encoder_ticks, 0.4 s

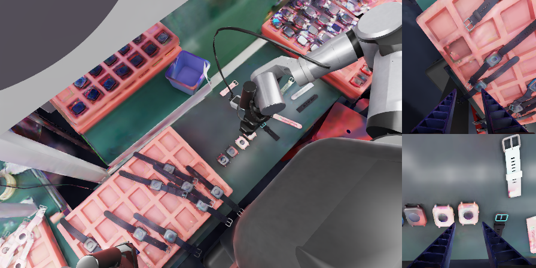R joints -70 -81 97 -114 -76 52 -35, 255 -316 44, 0 0 -100, -1 -100 0, 46. L joints -16 66 -12 -144 73 105 -32, 207 249 167, 0 0 -100, 87 -49 -1, 44. Camera 176 39 862, 24 -23 -94, -70 -71 0
1256,1130,3149,751,1184,2636,1655,46,1865,2797,1909,415,2875,3245,1683,44

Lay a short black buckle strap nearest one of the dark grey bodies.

1336,1000,3148,703,1203,2568,1592,46,1865,2797,1909,415,2875,3245,1683,44
